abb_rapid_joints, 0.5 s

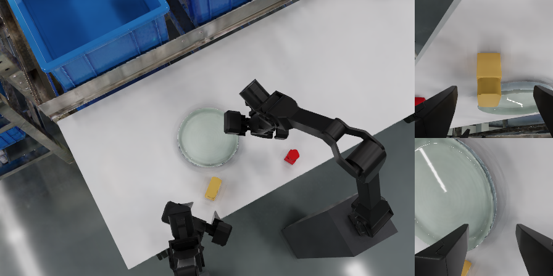R joints 17 117 67 -26 -14 47, 372 -98 92, 16 30 -94, -46 -82 -34, 40. L joints -17 93 12 27 20 -154, 236 115 73, 42 -49 -76, 76 65 0, 64. Camera 105 174 1475, 21 -12 -97, -47 -88 0
T_ROB_R: MoveAbsJ [16.5,116.7,67.1,-26.1,-13.8,47.3], vmax, fine, tool0;
T_ROB_R: g_MoveTo 39.9;
T_ROB_L: MoveAbsJ [-17.4,93.2,11.8,27.2,20.1,-154.3], vmax, fine, tool0;
T_ROB_L: g_MoveTo 64.3;

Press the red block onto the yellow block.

T_ROB_R: MoveAbsJ [15.9,115.3,66.1,-26.9,-14.2,48.3], vmax, fine, tool0;
T_ROB_R: g_MoveTo 40.1;
T_ROB_L: MoveAbsJ [-18.1,95.1,11.4,29.8,19.9,-155.1], vmax, fine, tool0;
T_ROB_L: g_MoveTo 64.4;
